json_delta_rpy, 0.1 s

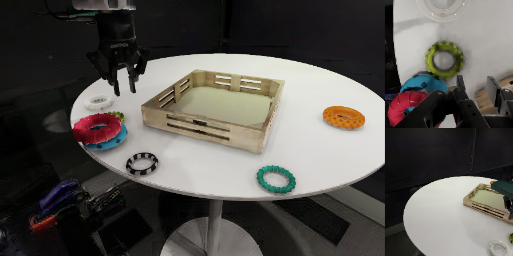R 395 191 80, -4 0 -100, 99 -16 -4, 32. Camera 166 -313 288, 56 64 -52, 74 -67 -2

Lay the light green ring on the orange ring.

{"arm": {"position": {"x": -0.7, "y": 0.8, "z": -1.4}, "rotation": {"roll": 0.1, "pitch": -0.1, "yaw": 0.1}, "grip": 0.36}}
